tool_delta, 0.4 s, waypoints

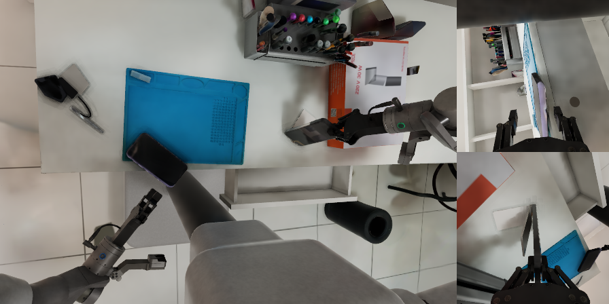R 474 618 -39, -33 93 -17, -53 -33 -78, 10. L 42 727 -200, 66 16 73, -11 99 -11, 55. Camera 892, 31 94 -13, 95 -31 0

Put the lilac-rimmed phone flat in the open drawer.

R499504492500500500490 L503503500500499499499
